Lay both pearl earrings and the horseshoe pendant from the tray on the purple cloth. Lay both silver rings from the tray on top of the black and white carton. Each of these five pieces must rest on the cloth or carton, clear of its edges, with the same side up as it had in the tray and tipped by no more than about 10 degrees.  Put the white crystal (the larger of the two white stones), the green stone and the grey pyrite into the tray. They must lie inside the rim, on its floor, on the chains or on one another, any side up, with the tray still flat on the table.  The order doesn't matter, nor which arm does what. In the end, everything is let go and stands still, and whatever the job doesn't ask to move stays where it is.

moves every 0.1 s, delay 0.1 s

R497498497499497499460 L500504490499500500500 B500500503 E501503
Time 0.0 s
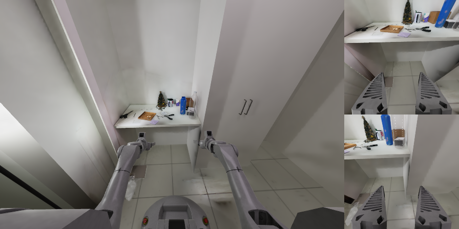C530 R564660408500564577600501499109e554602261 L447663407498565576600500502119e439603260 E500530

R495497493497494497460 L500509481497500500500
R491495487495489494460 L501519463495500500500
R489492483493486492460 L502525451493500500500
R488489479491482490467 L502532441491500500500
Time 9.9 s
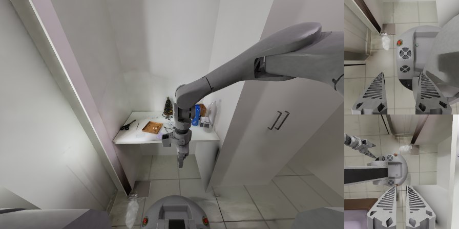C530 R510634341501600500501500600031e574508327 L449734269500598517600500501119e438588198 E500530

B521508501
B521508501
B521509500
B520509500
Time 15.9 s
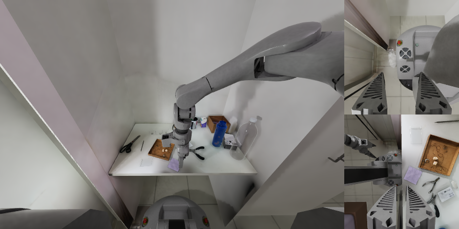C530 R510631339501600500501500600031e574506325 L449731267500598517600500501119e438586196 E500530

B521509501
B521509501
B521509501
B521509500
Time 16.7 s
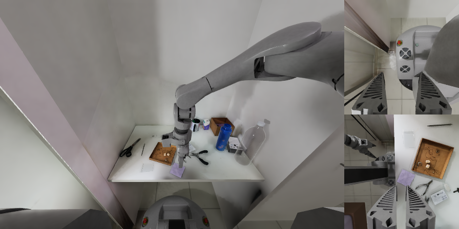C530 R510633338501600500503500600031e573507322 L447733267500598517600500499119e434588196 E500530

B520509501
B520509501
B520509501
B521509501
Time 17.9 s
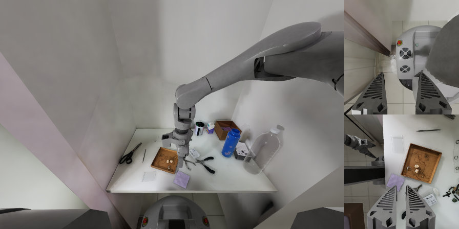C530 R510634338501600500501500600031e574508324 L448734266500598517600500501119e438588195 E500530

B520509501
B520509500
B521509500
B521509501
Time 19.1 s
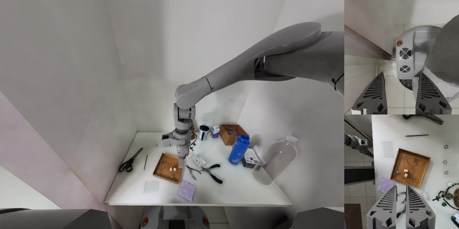C531 R511635339501600500502500600031e574509324 L449735268500598517600500500119e437589197 E500530

B520509501
B516507500
B512505500
B507503500
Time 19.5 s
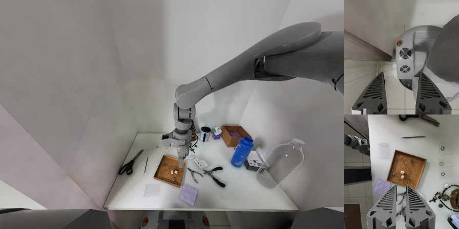C530 R511635338501600500503500600031e575510322 L448735268500598517600500499119e436590197 E500530

hold
hold
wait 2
R494507500
R488513500
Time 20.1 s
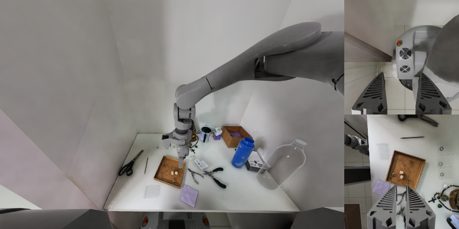C530 R511633339501600501501499600031e573509324 L449733267500598517600500501119e438588196 E500530

R479525498
R472532498500499501500
R475528496
R482521496
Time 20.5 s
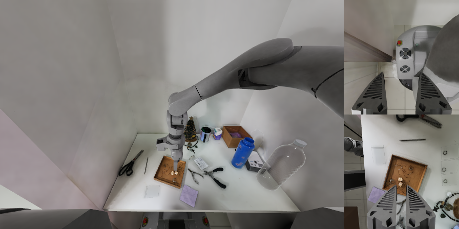C530 R501644339500600501501499600031e566515326 L449733267500598517600500501119e438588196 E500530

R491511498
R497505499
R499502500
R499502500
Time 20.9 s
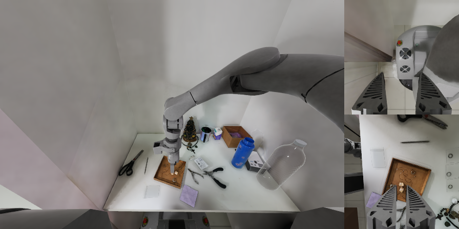C530 R500646339500600501501499600031e563518326 L449733267500598517600500501119e438588196 E500530

hold
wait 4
R499506500
R499513500
R500515499
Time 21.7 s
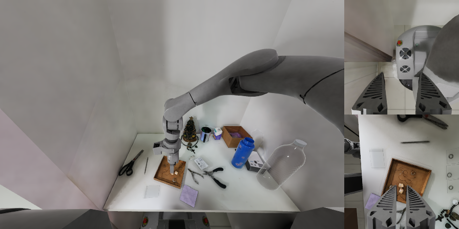C530 R499648339500600501501499600031e563520326 L449733267500598517600500501119e438588196 E500530

R500513498
R500509499
R501507499
R501505500
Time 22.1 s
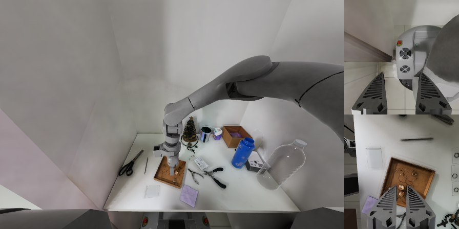C530 R499652339500600501500499600031e562523327 L449733267500598517600500501119e438588196 E500530

R501504500
R501503499
R501502499
hold
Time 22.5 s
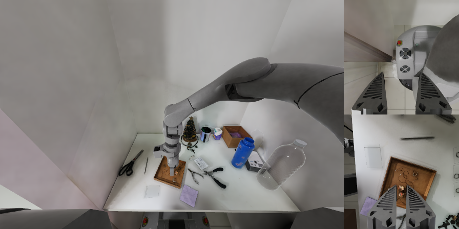C530 R499653339500600501501499600031e562524327 L449733267500598517600500501119e438588196 E500530

hold
R501501499499500500495
R501501499499500500495
R500500499500500500494
R500500499500500500494
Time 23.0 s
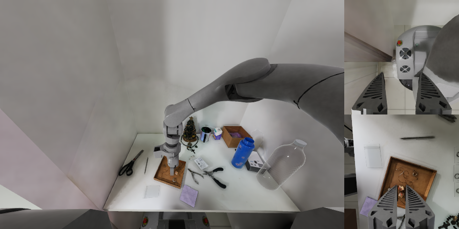C530 R499654339500600501500499600025e562524327 L449733267500598517600500501119e438588196 E500530

R500500498499500500494
R500500498499500500494
R500500500500500500494
R500500501500500500494
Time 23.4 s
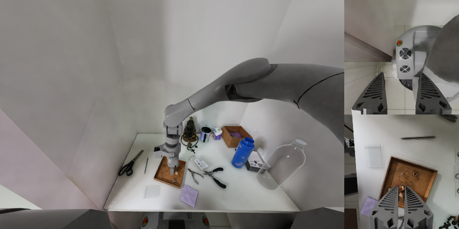C530 R499654338500600500501500600014e562524327 L449733267500598517600500501119e438588196 E500530

hold
hold
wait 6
R500500500500500500513
R500500500500500500513
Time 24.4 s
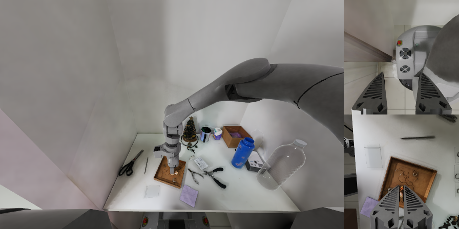C530 R499654339500600500501500600017e562524327 L449733267500598517600500501119e438588196 E500530

R500500500500500500507
hold
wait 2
R500500499500500500509
R500500497500500500509
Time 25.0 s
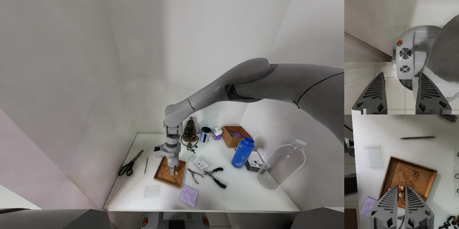C530 R499654339500600500501500600027e562524327 L449733267500598517600500501119e438588196 E500530

R500500497500500500505
R500500497
hold
hold
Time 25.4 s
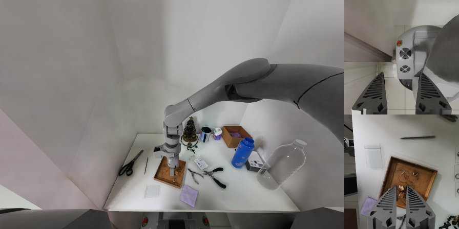C530 R499654338500600500500500600030e562524327 L449733267500598517600500501119e438588196 E500530

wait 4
R500501500
R500503500
R500502500501500500495
R500501501501500500495
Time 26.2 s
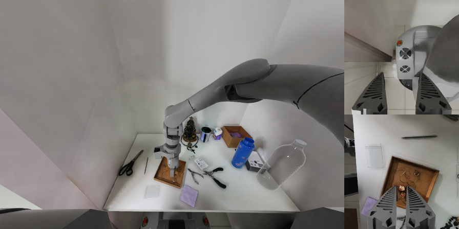C530 R500654338500600501501499600029e562524327 L449733267500598517600500501119e438588196 E500530

R500500499500500500494
R500500500500500500494
R500500500500500500494
R500500500500500500494
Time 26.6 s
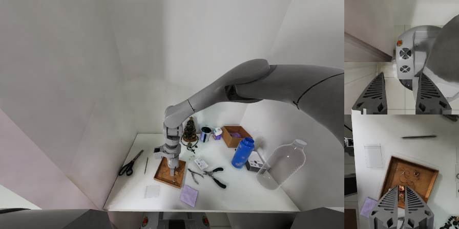C530 R500654338500600501501499600018e562524327 L449733267500598517600500501119e438588196 E500530

R500500500500500500494
R500500500500500500494
R500500500500500500495
R500500500500500500495
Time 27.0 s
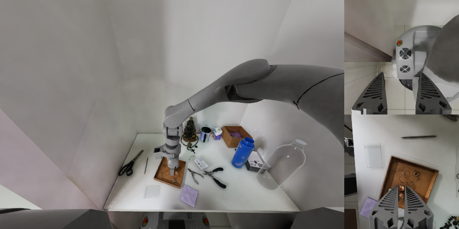C530 R500655338500600501501499600017e562524327 L449733267500598517600500501119e438588196 E500530

R500500500500500500507
hold
hold
hold
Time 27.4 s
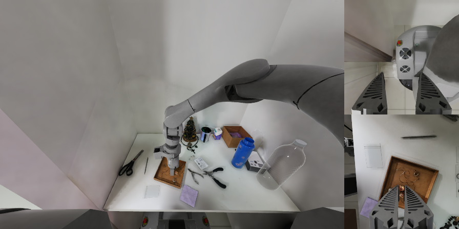C530 R500655338500600501501499600017e563524327 L449733267500598517600500501119e438588196 E500530

R500491500
R500483500
R504478498500497500500
R509478495501494499500
R510484495501488499500
